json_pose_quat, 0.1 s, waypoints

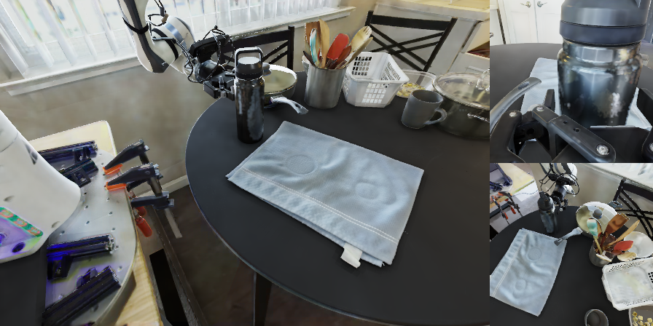R 519 170 153, 34 -93 -13, -94 -34 2, 89. Camera 210 -402 481, 33 65 -69, 87 -49 -4
{"arm": {"position": [0.519, 0.170, 0.153], "rotation": [0.383, 0.619, -0.428, 0.536], "gripper": 0.089}}

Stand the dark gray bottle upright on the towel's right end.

{"arm": {"position": [0.522, 0.160, 0.152], "rotation": [0.376, 0.618, -0.434, 0.537]}}
